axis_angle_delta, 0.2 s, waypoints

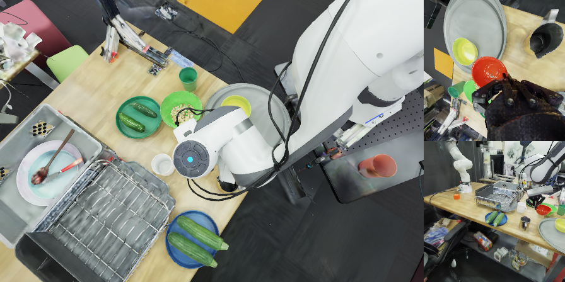R 570 -10 129, -17 -23 -96, 54 79 -29, 6. Camera 615 165 854, -9 -27 -96, -94 33 0

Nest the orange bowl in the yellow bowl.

position: -7.3 -6.1 0.5; rotation: 0.03 -0.08 -1.00 9.0; gripper: 0.0
